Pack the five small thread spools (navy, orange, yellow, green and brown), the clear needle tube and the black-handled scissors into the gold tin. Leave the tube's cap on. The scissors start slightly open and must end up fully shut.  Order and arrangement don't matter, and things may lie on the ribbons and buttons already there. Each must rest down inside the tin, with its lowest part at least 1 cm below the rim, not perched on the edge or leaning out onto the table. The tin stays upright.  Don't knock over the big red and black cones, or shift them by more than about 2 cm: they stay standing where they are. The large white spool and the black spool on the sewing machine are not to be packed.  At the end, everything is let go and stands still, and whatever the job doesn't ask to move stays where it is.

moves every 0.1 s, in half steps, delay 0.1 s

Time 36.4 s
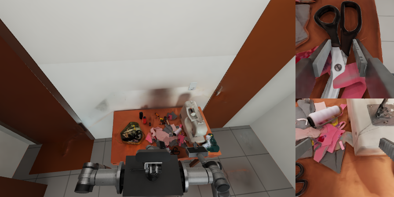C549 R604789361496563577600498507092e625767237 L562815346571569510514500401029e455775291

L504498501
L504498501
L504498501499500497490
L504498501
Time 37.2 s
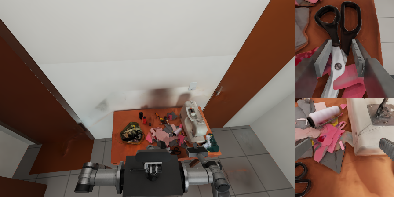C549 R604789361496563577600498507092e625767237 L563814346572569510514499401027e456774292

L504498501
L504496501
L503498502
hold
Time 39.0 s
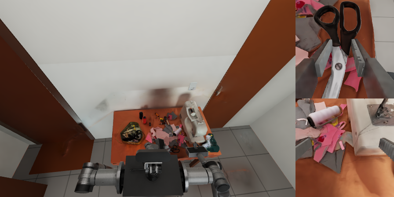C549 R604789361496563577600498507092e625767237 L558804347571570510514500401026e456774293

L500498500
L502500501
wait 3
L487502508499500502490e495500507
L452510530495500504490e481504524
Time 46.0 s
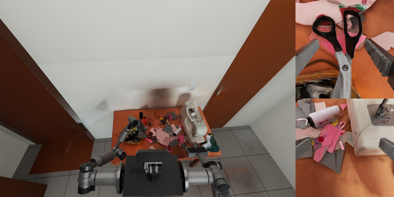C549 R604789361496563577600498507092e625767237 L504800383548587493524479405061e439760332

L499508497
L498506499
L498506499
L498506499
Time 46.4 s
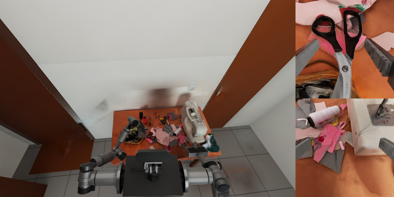C549 R604789361496563577600498507092e625767237 L504800383549587493524479405061e438761332

L498504499
L498504499
L499504497
L499504497
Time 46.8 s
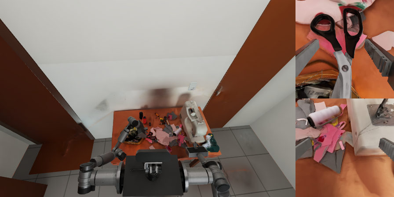C549 R604789361496563577600498507092e625767237 L504801383549587493524478405061e438761331

L498506499
L498506499
L498504499
L498504499
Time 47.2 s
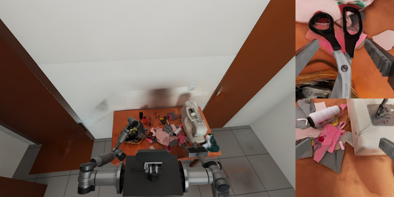C549 R604789361496563577600498507092e625767237 L504802383549587492524478405061e438762331

L500504500
L500504500
hold
hold
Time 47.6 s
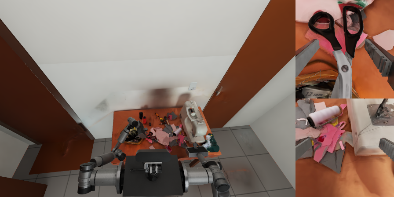C549 R604789361496563577600498507092e625767237 L504803383549587493524479405061e438762330

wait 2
L495510494
L492520490501502503500
L494518491
L498506496500500500460
L498502499500500500460
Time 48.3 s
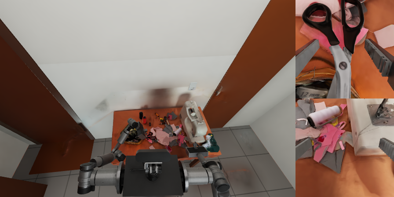C549 R604789361496563577600498507092e625767237 L502806381548587492523479405056e437764329

L500500500500500500460
L500500500500500500472
L500500500500500500479
L500500500500500500479
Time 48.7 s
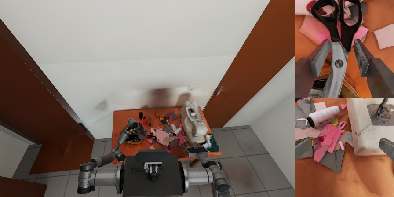C549 R604789361496563577600498507092e625767237 L502806381548587492523479405031e437764329

L500500500500500500479
L502488504
L505478506
L505482506
L503480502
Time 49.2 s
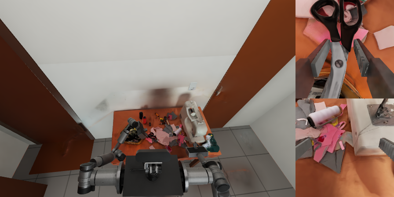C549 R604789361496563577600498507092e625767237 L503804382548588493523480405031e437763330

L500474500
L500470500
L500470500
L500472500
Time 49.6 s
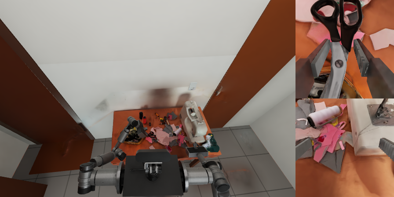C549 R604789361496563577600498507092e625767237 L503799382548588493523480405031e438761332

L502476501
L502486501
L500496500
hold
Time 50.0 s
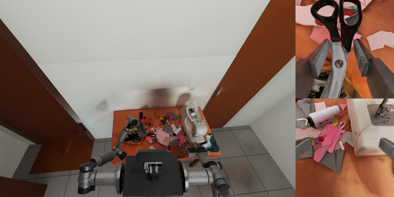C549 R604789361496563577600498507092e625767237 L503795382548588493523480405031e439759333

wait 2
L493502500499502497490e494504498
L468506500501506488490e474518492
L436510502504510481490e446532482
L409510505510512475490e427540476
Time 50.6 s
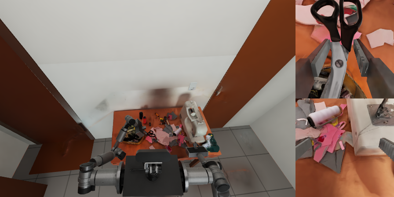C549 R604789361496563577600498507092e625767237 L498795383553584492519479404031e435762332

L391504507517512473490e415542468
L382498506522510476490e414538462
L387492505525508481490e423530464
L408490502525508485490e437522468
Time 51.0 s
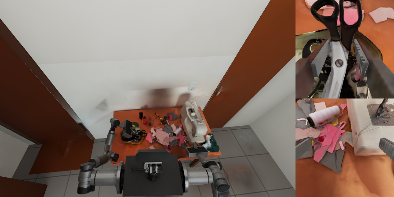C549 R604789361496563577600498507092e625767237 L476795384567574498507491401031e419769326

L442492499515504493490e460512480
L477498498e484504491
L496500499
hold
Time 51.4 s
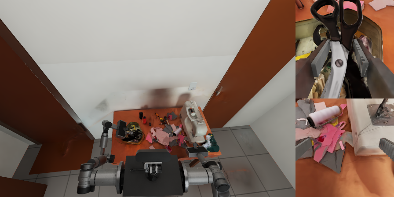C549 R604789361496563577600498507092e625767237 L466794384570571502504499400031e411772322

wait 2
L500512500
L500524500
L499528502
L499528502
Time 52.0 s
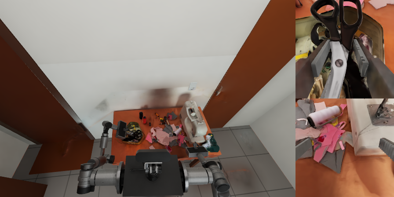C549 R604789361496563577600498507092e625767237 L466796384571571502503499400031e411772321

L498524499
L498524499
L500528500
L499528502
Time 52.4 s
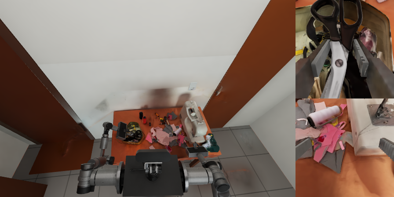C549 R604789361496563577600498507092e625767237 L466802384571571502503499400031e411774319

L497528501
L499524502
L500524500
L500526500
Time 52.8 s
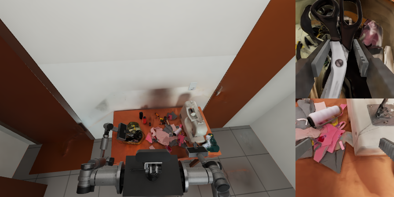C549 R604789361496563577600498507092e625767237 L466807384571571502503499400031e411775317

L500530500
L500522500
L498512499
L500506500501502498514
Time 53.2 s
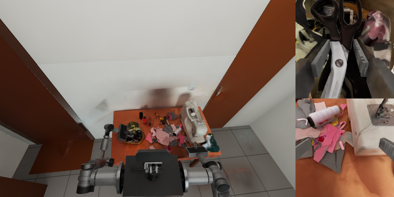C549 R604789361496563577600498507092e625767237 L466812384571570502503499400031e410775316

L500502500501502498511
L500500500500500500506
hold
hold
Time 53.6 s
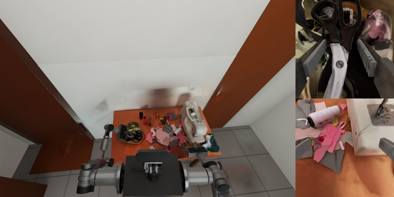C549 R604789361496563577600498507092e625767237 L466812384571570502502500400042e410775316

hold
L500488500
L500476500
L500472500
L500474500
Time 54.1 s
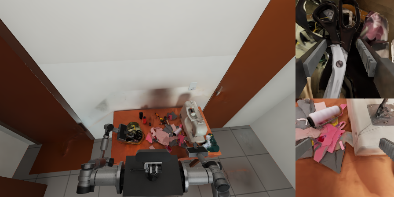C549 R604789361496563577600498507092e625767237 L466811384571570502503500400042e410775316

L500480500
L500482500
L500476500500500500539
L500472500500500500539
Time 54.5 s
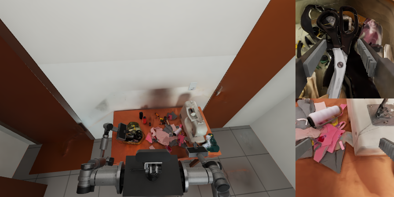C549 R604789361496563577600498507092e625767237 L465806384571571502503500400046e410774317

L502472501500500500528
L502472501500500500515
L502470501
L500482500
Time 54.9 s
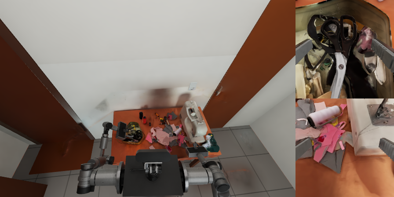C549 R604789361496563577600498507092e625767237 L465800384571571502503500400079e410773319

L500494500
hold
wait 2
L473498515501496503500e486492510
L399488551497488508500e448472532
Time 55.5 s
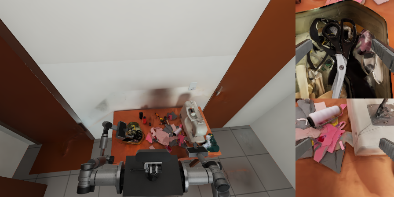C549 R604789361496563577600498507092e625767237 L465798384571571502503500400079e409772321

L322462588496476509500e410442557
L284426601501468506500e393422560
L301408584504470501500e402420547
L367426551504480498500e433442529
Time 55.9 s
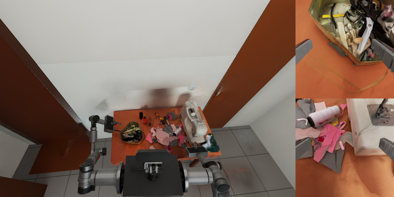C549 R604789361496563577600498507092e625767237 L434791399566574511519498402079e395763329

L448466520501492498500e473474511
L491492503
hold
hold
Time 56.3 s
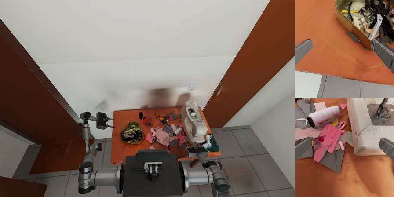C549 R604789361496563577600498507092e623768237 L417781406566573518528500404079e386755333

hold
R479508495499502502500e475508497
R434518486495506507500e422524500
R399514484493506510500e382532506
R415500492496506509500e398524510
R462496498498504506500e454510507
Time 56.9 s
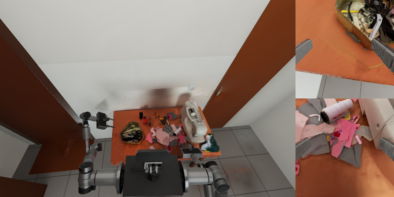C549 R592792359496566575600502504092e611771237 L417781406566573518527499404079e386755333

R493498500
hold
hold
hold
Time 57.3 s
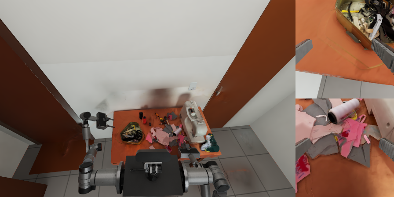C549 R587791358495566575600505503092e605772238 L417781406566573518527499404079e386755333

R498504503e502502504
R487512515499498502500e497510515
R474524531498496506500e488520535
R460534548498494510500e484528552
R442540562496492512500e477536572
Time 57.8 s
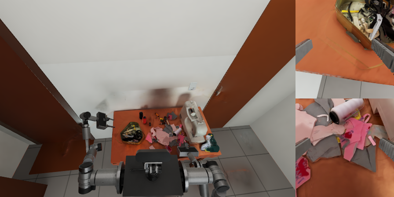C549 R584795363492567574600507504092e604775244 L417781406566573518527499404079e386755333

R426540575495488511500e471538592
R408534584495486511500e468536607
R392528593496482512500e466528615
R381520595496478509500e463520623
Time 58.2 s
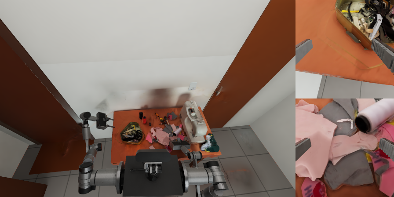C549 R570803376482568571598515511092e599782260 L417781406566573518527499404079e386755333

R372510594495476507500e462508632
R367500593497474501500e462496636
R369490587498472496500e461484634
R378482578500472493500e462472629
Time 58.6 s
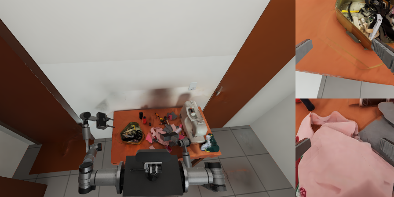C549 R540806398466570563594520529092e590783290 L417781406566573518527499404079e386755333

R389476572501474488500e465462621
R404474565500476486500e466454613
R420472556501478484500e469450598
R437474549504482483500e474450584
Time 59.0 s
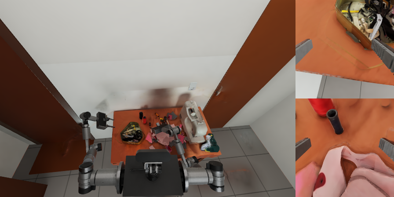C549 R518803413461574555588512546092e583776315 L417781406566573518527499404079e386755333

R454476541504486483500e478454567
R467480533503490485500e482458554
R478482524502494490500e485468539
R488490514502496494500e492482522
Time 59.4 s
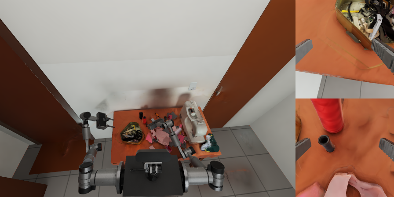C549 R509798420465577553584501554092e579767328 L417781406566573518527499404079e386755333

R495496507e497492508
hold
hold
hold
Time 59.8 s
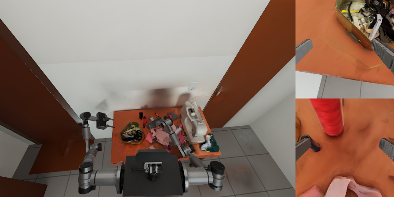C549 R508798422465577553583499555092e578765330 L417781406566573518527499404079e386755333

hold
R491500492500496500460
R481502485500492500460
R476502481500490500460
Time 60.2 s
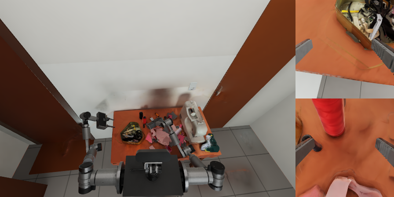C549 R507797421464577553582499557076e578765330 L417781406566573518527499404079e386755333

R476502481500490500471
R476502481499490502484
R480502484499490502494
R478504490
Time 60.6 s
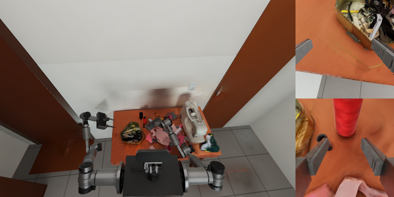C549 R502797418460577550578499563043e577765330 L417781406566573518527499404079e386755333

R475508495
R473508493
R473508493
R472508495
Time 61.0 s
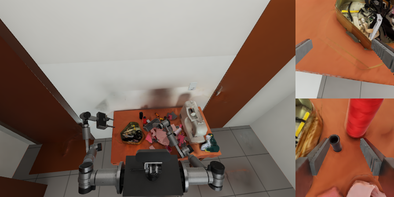C549 R498799416459577549576500564041e575765329 L417781406566573518527499404079e386755333

R473508496
R473508496
R482514502
R488522506
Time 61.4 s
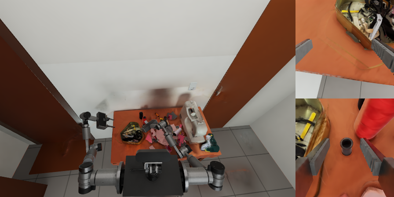C549 R492802414459577548576500564041e571763328 L417781406566573518527499404079e386755333

R492526509
R494518505
R499518502
R500524500
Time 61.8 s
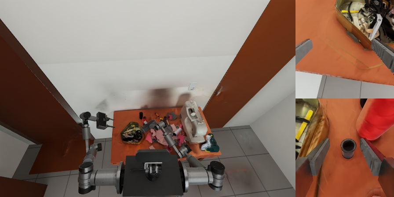C549 R490806416459577549577500564041e570763328 L417781406566573518527499404079e386755333

R500530500
R500520500
R500512500
R500506500500500500465
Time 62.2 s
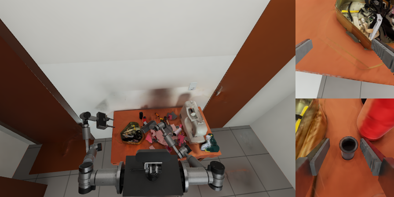C549 R490809417459577549577500564041e570764328 L417781406566573518527499404079e386755333

R500502500500500500465
R500500500500500500476
R500500500500500500489
R500500500500500500491
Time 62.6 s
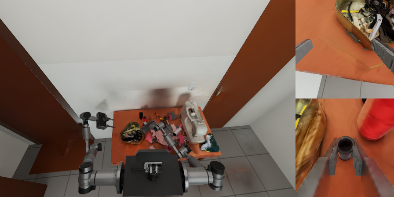C549 R490810416459577549577500564016e570764328 L417781406566573518527499404079e386755333

R500500500500500500491
R500500500500500500491
R500488500
R500476500
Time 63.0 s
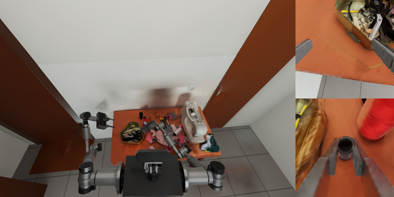C549 R490810416459577549576500564016e570764328 L417781406566573518527499404079e386755333

R500472500
R500476500
R500474500
R500472500
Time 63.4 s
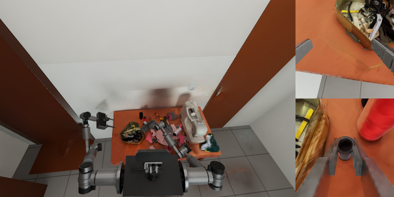C549 R490806416459577549576500565016e570763328 L417781406566573518527499404079e386755333

R499470502
R499470502
R500472500
R500474500
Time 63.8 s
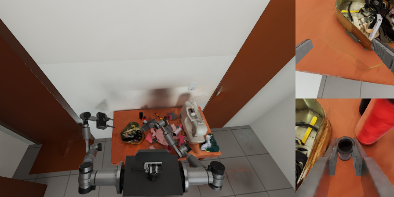C549 R490800416459577549576500565016e570761330 L417781406566573518527499404079e386755333

R500472500
R502470501
R501472503
R499472502
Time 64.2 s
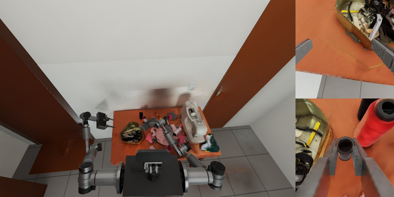C549 R490794416459577549576500565016e569760331 L417781406566573518527499404079e386755333

R500470500
R500472500
R500484500e487494498
R500496500e489498495
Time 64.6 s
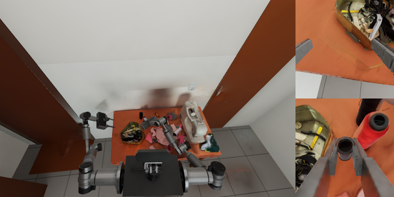C549 R490788416459577549576500564016e568758333 L417781406566573518527499404079e386755333

hold
hold
hold
R493502495498502499490e494496501
R477506487497508498490e484492499
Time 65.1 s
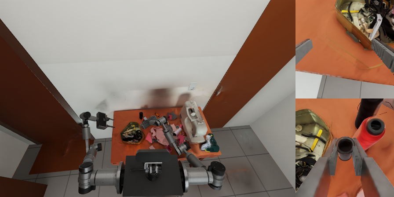C549 R490787416459577549577499564016e567758333 L417781406566573518527499404079e386755333

R461508475497514498490e473488496
R447508468498516499490e466484493
R445510464500518500490e462482491
R448506466503520499490e462480488
